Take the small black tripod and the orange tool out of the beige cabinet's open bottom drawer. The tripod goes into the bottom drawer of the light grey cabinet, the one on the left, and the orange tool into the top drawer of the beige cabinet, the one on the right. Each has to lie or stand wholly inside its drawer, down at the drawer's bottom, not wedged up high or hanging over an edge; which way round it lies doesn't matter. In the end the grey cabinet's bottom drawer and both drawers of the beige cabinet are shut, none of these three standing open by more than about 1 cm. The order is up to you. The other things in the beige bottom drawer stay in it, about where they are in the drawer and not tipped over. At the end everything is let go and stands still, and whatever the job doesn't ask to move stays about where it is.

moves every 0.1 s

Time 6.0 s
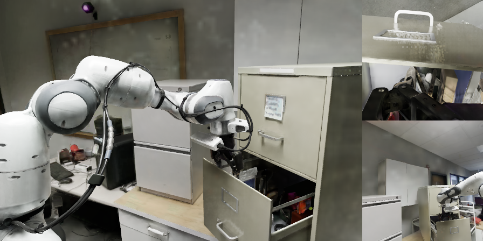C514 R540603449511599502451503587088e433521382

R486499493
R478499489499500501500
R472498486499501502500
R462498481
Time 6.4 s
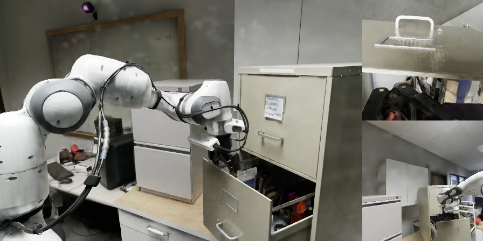C514 R538603448511599501453505588088e431520380

R451498476498500503500
R452498477499498504500
R444498473499497505500
R439498471499497505500
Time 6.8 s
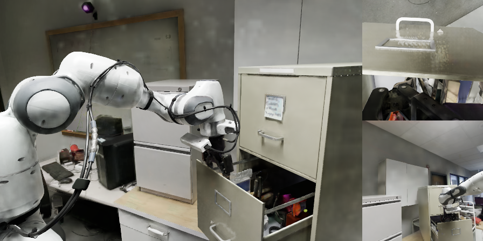C514 R530603444511599500454505589088e426518375

R434497469498498505500
R443497473498498505500
R440496472498497505500
R438496471498497505500
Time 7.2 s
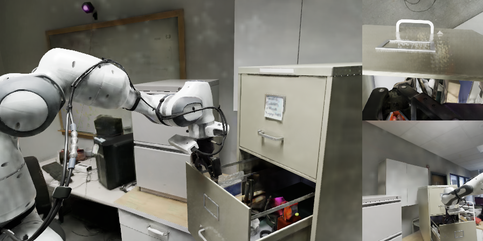C514 R520603439509600499454505589088e420516367

R435496470498497505500
R444496474498497504500
R441496473499497505500
R439496472499497504500
